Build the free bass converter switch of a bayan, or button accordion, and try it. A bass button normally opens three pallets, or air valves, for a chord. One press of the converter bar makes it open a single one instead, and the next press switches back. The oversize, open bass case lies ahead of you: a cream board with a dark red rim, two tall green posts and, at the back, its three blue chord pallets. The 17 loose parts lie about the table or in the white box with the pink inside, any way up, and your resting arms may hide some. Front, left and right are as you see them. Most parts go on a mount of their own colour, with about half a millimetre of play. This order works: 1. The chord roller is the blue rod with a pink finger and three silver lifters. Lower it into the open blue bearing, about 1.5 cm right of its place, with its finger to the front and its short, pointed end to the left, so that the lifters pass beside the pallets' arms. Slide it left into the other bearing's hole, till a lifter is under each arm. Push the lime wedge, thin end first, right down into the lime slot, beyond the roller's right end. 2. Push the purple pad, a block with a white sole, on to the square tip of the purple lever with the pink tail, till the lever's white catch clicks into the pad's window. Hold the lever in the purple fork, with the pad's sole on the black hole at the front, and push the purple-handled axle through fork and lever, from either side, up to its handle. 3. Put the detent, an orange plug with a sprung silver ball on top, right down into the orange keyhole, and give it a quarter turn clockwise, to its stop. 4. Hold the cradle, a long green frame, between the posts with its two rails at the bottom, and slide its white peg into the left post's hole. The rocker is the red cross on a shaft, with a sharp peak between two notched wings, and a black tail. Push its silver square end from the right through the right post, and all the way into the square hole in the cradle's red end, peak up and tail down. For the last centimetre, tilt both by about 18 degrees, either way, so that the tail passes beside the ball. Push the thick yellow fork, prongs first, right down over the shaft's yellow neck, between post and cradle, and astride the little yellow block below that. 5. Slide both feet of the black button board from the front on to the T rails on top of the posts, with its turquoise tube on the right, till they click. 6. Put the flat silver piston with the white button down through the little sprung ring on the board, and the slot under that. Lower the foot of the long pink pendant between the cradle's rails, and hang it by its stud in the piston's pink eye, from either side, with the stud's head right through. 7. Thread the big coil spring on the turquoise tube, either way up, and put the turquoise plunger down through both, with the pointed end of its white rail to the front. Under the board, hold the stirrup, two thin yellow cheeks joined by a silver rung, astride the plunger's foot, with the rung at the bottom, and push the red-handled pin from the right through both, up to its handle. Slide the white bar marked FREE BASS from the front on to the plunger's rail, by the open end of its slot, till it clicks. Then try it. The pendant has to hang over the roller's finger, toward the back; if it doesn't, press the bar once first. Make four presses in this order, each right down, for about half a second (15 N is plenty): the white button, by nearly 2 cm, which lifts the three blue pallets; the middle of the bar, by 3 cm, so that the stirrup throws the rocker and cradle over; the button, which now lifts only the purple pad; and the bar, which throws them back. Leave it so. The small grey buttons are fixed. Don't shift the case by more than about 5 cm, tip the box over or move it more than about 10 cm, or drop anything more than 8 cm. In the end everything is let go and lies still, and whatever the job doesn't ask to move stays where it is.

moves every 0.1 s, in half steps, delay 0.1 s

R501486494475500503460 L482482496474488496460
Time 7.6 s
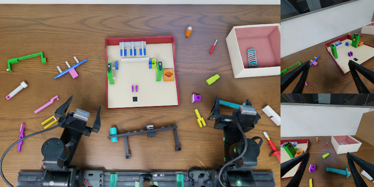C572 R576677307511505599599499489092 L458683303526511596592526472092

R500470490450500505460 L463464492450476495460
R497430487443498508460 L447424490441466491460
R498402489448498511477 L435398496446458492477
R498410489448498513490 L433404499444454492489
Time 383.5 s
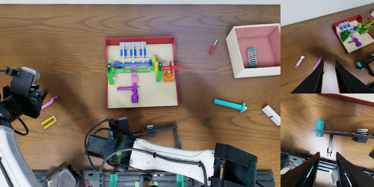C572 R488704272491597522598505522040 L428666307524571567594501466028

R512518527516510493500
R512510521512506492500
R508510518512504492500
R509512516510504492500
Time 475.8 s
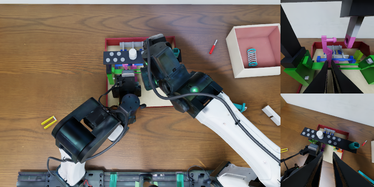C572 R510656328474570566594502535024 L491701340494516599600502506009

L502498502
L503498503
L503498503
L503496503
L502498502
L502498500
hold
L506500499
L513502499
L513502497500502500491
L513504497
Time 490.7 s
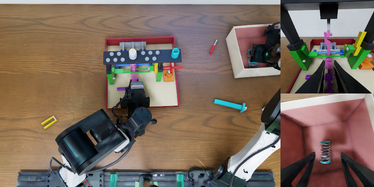C572 R621709364505585553600500491063 L498700329494516599600502506021

R492506500
R496502499
hold
hold
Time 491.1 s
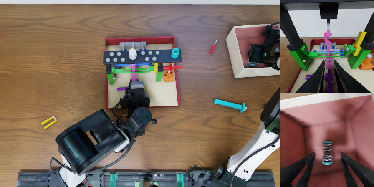C572 R620710364503585553600502492063 L498700329494516599600502506021

hold
R497518503500498500500
R496532507500496500500
R495538511
R498532510500496498500
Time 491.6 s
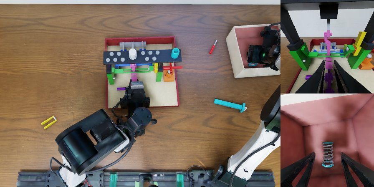C572 R619713365502585553600502493063 L498700329494516599600502506021

R499522512
R502516511
R502514509
R502512509
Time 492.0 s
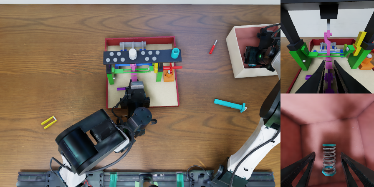C572 R618717367501585553600502494063 L498700329494516599600502506021

R504512511
R505510515
R507506516
R507498514
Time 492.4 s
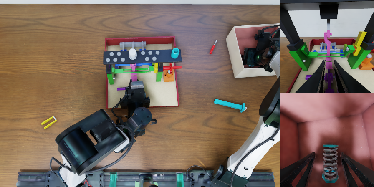C572 R618721367501585552600503494063 L498700329494516599600502506021

R508494512
R510492512
R510492512
R510492512
R510492510
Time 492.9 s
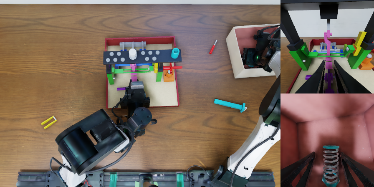C572 R618721367501585552600503494063 L498700329494516599600502506021

R508492510
R507492508
R507492506
R505492503
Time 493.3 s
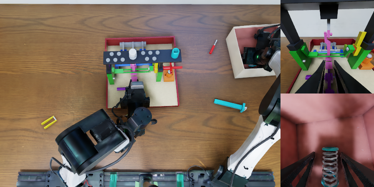C572 R618721368501585553600502494063 L498700329494516599600502506021

R503492503
R504496501
R504496501
R502496500
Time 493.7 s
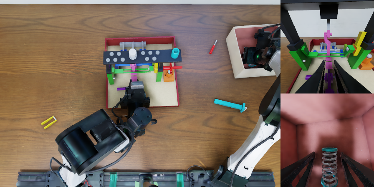C572 R618721368502585553600502494063 L498700329494516599600502506021

R502496500
R502496500
R502496500
R500496500
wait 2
R500498500500498500460
R500498500500498500460
R500498500500498500460
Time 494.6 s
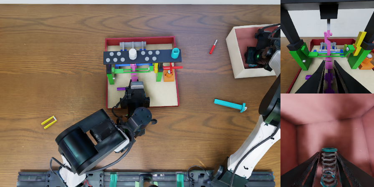C572 R619721369502585553600501495037 L498700329494516599600502506021

R500498500500500502469
R500498500500500502469
R498498500500500502469
R497502497
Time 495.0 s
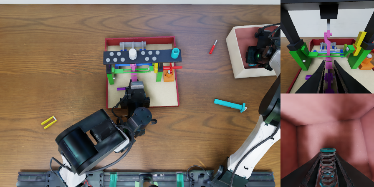C572 R619720369502585553600501495032 L498700329494516599600502506021

R497502497
hold
R497502497
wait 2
R496478499 L500488492
R498454498 L500478484
R503424507 L497468475498500498500
R507400514509500496490 L494466472
